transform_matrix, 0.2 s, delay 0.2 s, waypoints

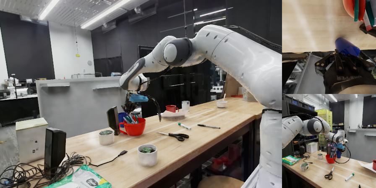R 826 -45 75, 28 9 -96, 0 100 10, 5. Camera -51 525 331, 78 -62 -10, -63 -77 -5
matrix: -0.960 0.000 0.281 0.826 0.027 0.995 0.092 -0.045 -0.280 0.096 -0.955 0.075; gripper: 0.005

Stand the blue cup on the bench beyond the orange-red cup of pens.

matrix: -0.961 0.001 0.277 0.826 0.027 0.996 0.090 -0.045 -0.275 0.094 -0.957 0.075; gripper: 0.003
